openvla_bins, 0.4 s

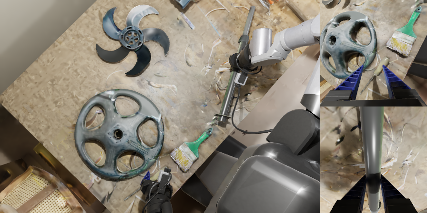R 355 -182 1147, -1 15 99, -96 -29 3, 37. L -18 284 1031, -5 -45 89, 94 28 20, 60. Camera 1166, 0 -9 -100

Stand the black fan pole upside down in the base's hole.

128 126 105 128 128 128 0 122 116 124 171 137 91 152
